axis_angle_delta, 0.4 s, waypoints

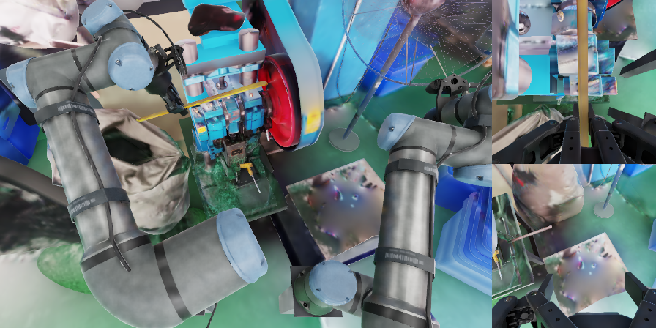R 377 -454 480, 48 -1 -87, -1 -100 1, 88. L 427 209 499, 12 -32 -94, -94 -35 0, 11. Camera -112 23 1055, 54 0 -84, 1 -100 1

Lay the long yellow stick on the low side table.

left position: -1.7 0.2 1.9; rotation: 0.48 0.77 0.43 0.2; gripper: 0.0
